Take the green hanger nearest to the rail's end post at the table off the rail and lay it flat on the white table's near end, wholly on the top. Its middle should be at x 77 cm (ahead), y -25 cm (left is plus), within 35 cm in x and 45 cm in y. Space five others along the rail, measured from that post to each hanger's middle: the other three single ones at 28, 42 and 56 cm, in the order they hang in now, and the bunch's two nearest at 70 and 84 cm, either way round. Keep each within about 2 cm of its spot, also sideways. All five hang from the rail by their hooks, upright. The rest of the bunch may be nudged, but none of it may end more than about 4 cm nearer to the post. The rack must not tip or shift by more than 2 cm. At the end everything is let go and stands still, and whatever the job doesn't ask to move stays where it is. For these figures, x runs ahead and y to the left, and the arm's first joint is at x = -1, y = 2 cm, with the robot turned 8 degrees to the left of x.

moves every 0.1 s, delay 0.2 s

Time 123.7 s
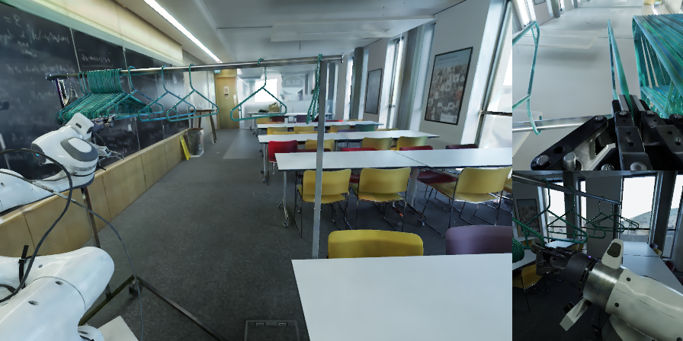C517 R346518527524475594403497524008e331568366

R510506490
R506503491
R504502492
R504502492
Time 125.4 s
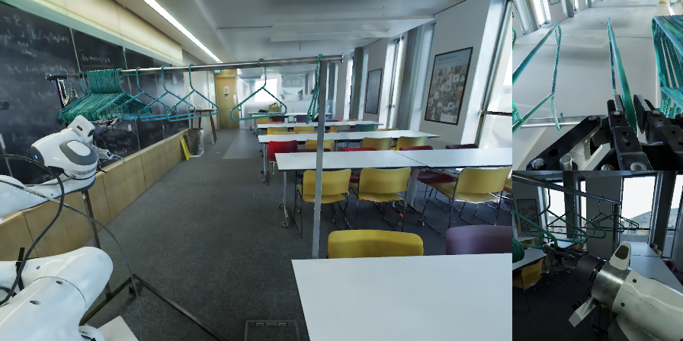C517 R352520524530476592405495530017e329571363

R493507480
R490512465
R488515454
R502514449498502501512
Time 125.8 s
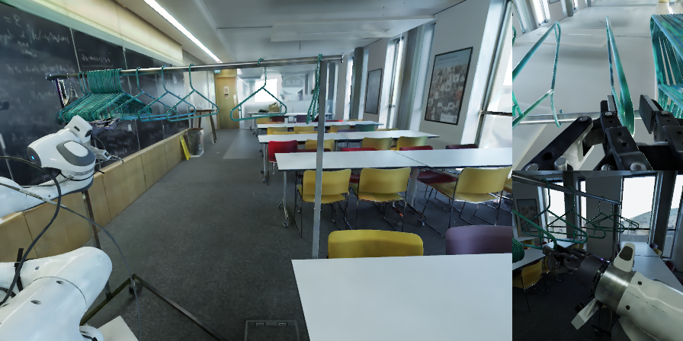C517 R350520521529475592404496529030e328572360

R518512449496503502512
R542506459493506504509
R559502470490507505500
R573500478487507506500
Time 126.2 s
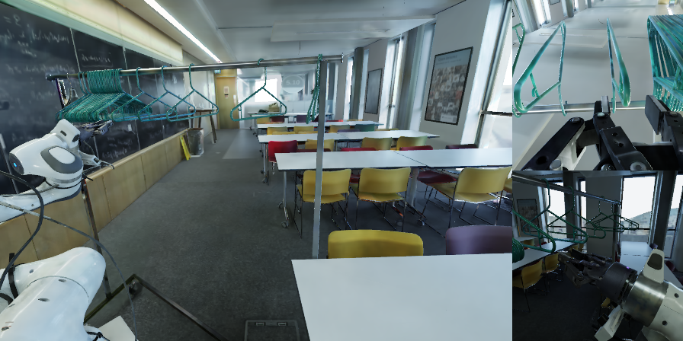C517 R350522507531476592405496530042e326573347

R581500484484507507500
R583502486482506507500
R582506487481504508500
R579509487480503508500
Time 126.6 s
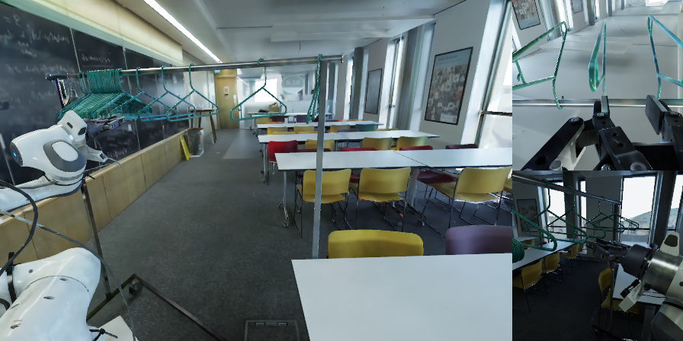C517 R372517497542482589409494541042e329563339

R577512487480502508500
R575513487481501507500
R574514487482500507500
R573515487484500506500
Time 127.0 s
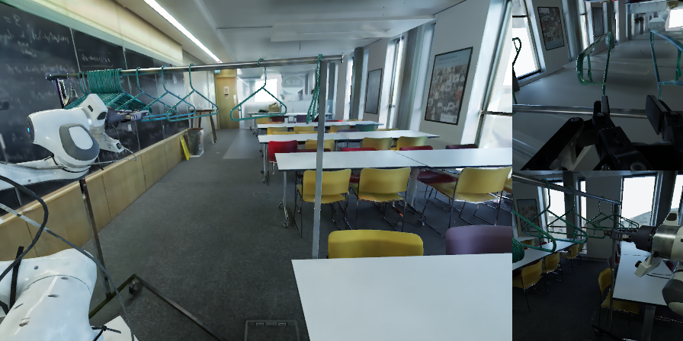C517 R399513489550497587414494550042e338546333

R573515488484499506500
R572515488485499505500
R571515488486499505500
R568515489487498504500
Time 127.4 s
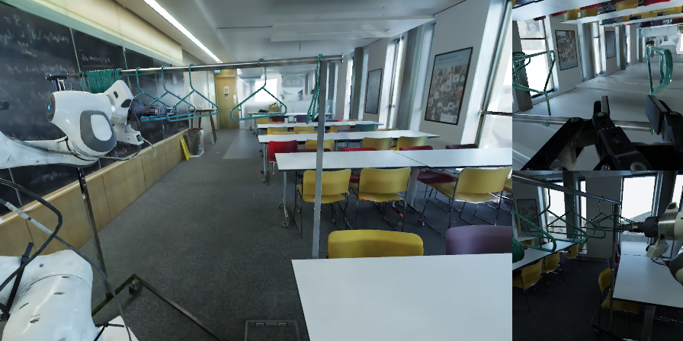C517 R425511481554510584416495555042e351532328

R565514491487498504500
R562514493488498503500
R559512495488498503500
R553510500490498502500
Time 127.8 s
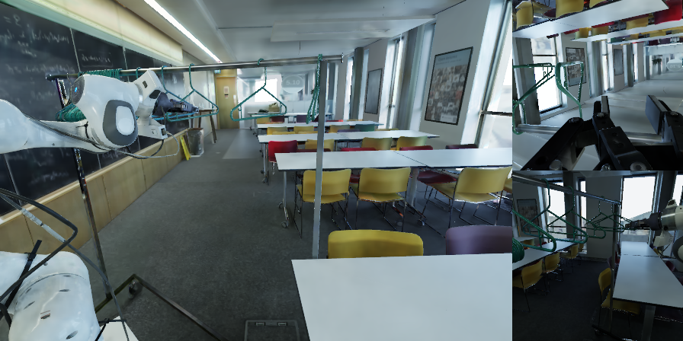C517 R449511473555521581418495557042e364522325

R548508503490498501500
R535508508492498501500
R525508512493498500500
R511507515494497500500
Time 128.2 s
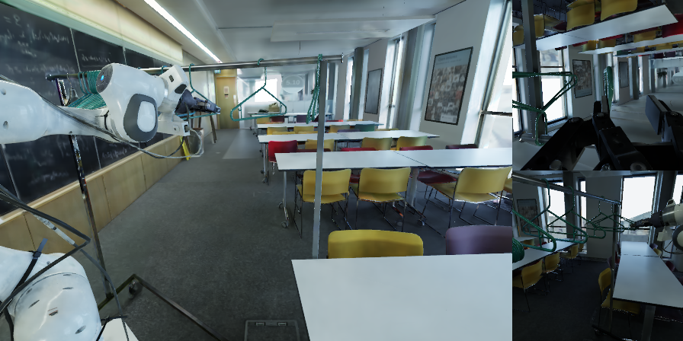C517 R468512467556528578419496559042e373517324

R502507516495497499500
R497507515495497499500
R496507514496497499500
R496507513496497499500
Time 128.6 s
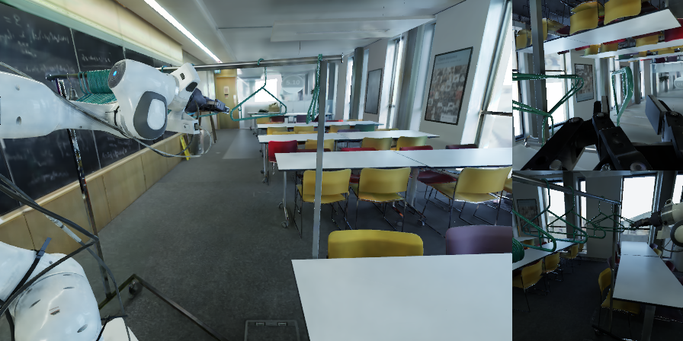C517 R473512467556530577420497559042e377515325

R496507513496498499500
R498506512496498499500
R499504509
R499502506
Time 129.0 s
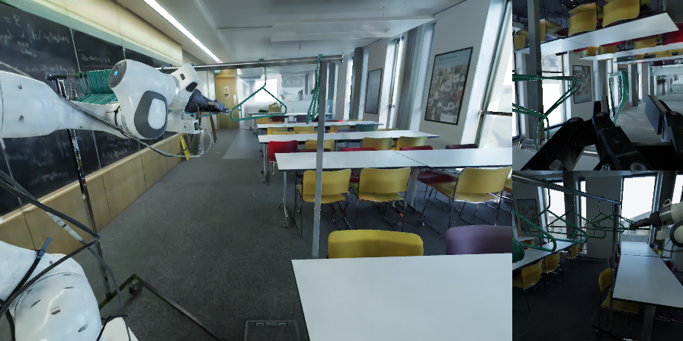C517 R472513468555531577419499558042e378515326

R499501503
hold
hold
R499500498
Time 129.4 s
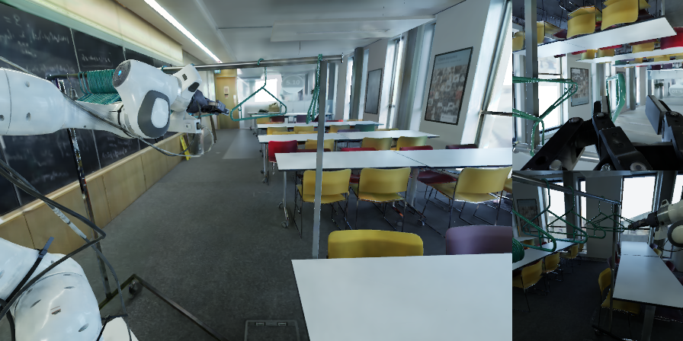C517 R472514471554532578418500557042e379514327

R500500497
R500500497
R500500497
R500500497
R500500497
R500500497
R505504503
R509508510
R516513521
R521517531
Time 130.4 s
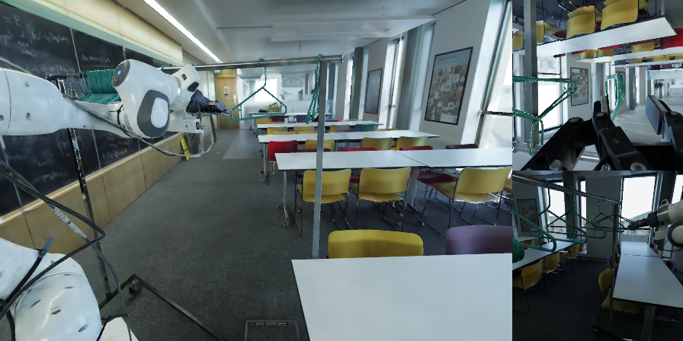C517 R472514471554532577418500557042e380514327

R523513534
R523509534503499500500
R518503528504499500500
R513499522504499500500
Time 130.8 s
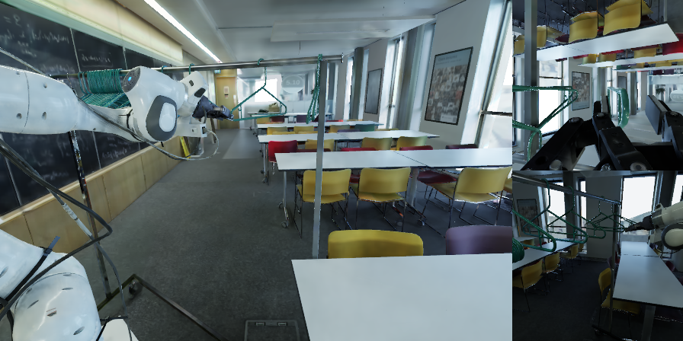C517 R476520476555535576418502558042e382512333

R508497516504500499460
R505495512504500499460
R503496509504500499461
R502496508503500500470
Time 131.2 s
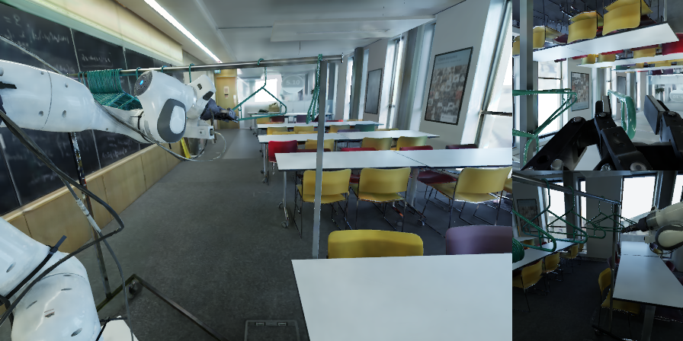C517 R480521480554535576418501558034e386511337

R503496508503500500479
R503497507503500500488
R503497507503500500491
R502497505502499500491
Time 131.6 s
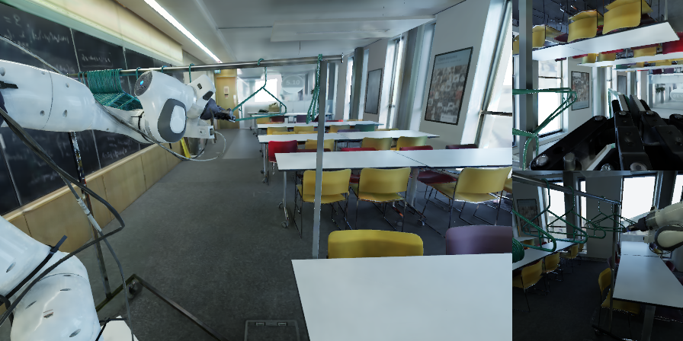C517 R480521481555534577418501558008e386511338

R501497503502499500491
R500497501
hold
hold
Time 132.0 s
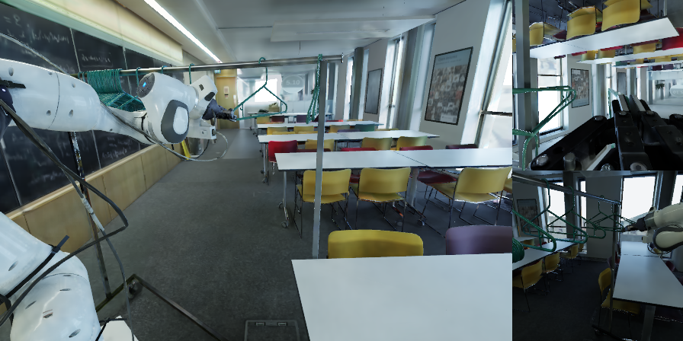C517 R480520482554532577418500558008e387510339

hold
R498498499
R498496499
R499497499
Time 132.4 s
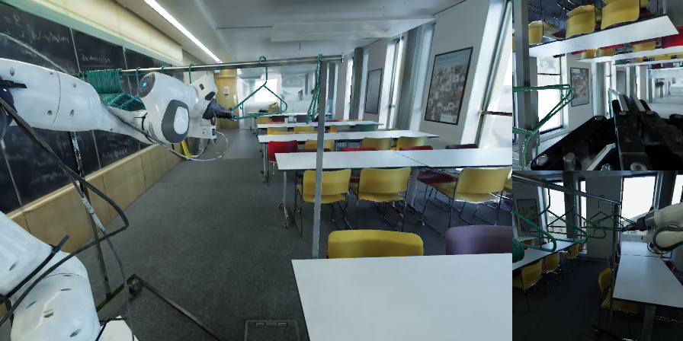C517 R481520482554532578418499557008e388510339

R499498499
hold
hold
hold
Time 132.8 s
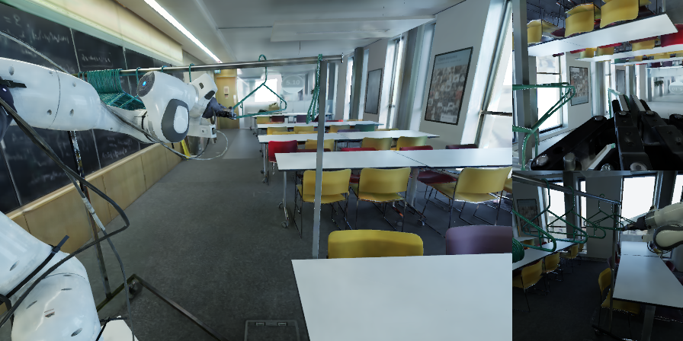C517 R480519482554531578418499557008e388510339

R492501501498498500491
R485501503498496499491
R470501506498493499491
R460502507498490499491
R448503509498487499491
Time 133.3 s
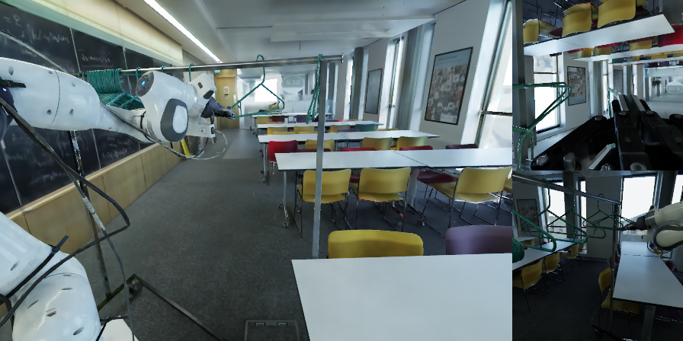C517 R478518484552531579417499555008e389510338

R440504508498485499491
R443505506498485499491
R448506503498486499491
R462509499498490499491
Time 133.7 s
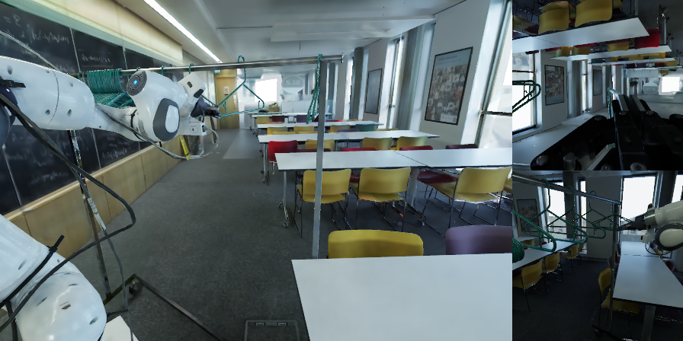C517 R463518489542531586410501543008e391510334

R473512497498493500491
R485515494498496500491
R493516493
R497514492
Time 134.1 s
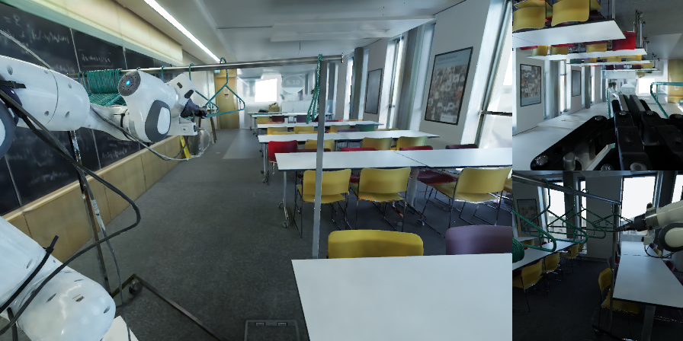C517 R451518492532531589406502533008e394510331

R498511492
R498509493
R498507493
R498505494
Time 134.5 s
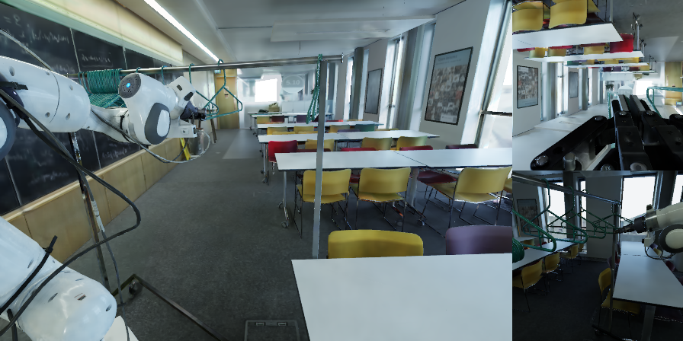C517 R450520492531532589405502532008e395510330

R498502495
R499500497
R499499498
hold
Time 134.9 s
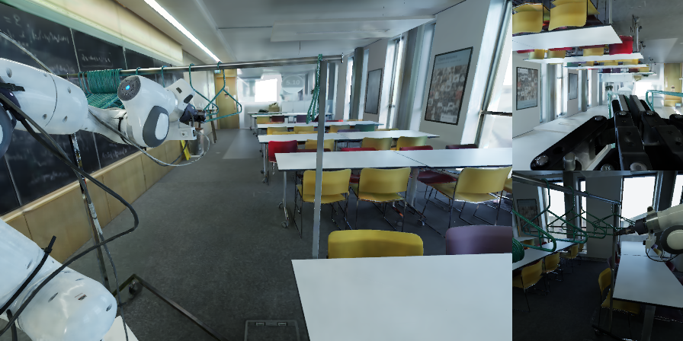C517 R450522490531533589405503532008e394510329

hold
R500499501
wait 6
R499499500501500500521
R499499499501500500521
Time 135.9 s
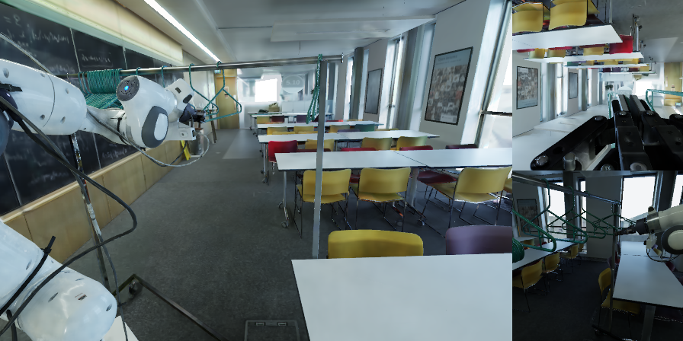C517 R450522490531532589405503532008e394510328

R498500497500500500521
R498502495499500500513
R495499485
R491496476
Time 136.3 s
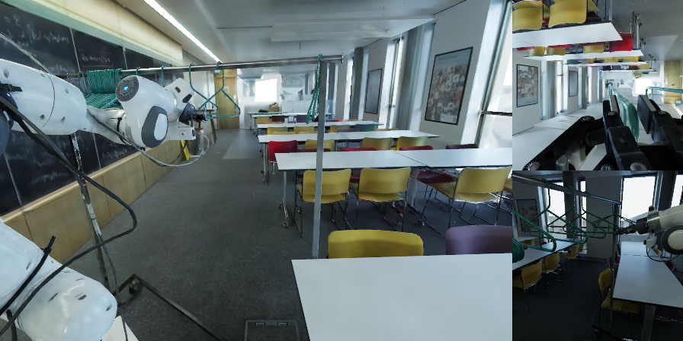C517 R450521490531531590405502532026e394510328

R488491461
R486488449
R502491446497501502500
R519495448497501502500
